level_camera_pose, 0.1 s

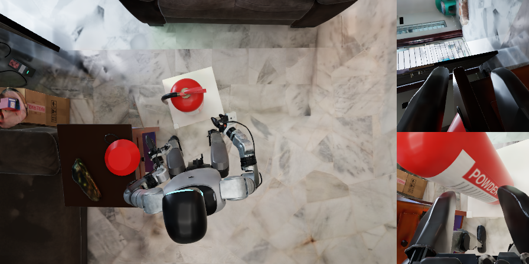R 60 1045 36, -53 59 61, 84 47 27, 39. L -269 1050 -69, -43 29 85, 2 95 -32, 40. Camera 1800, -3 100 -3, 100 3 0
R515761259447559561584547527039 L433763233457529585502595468040

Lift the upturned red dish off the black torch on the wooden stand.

R519766256457563564590532529040 L431763225453518587483594471040
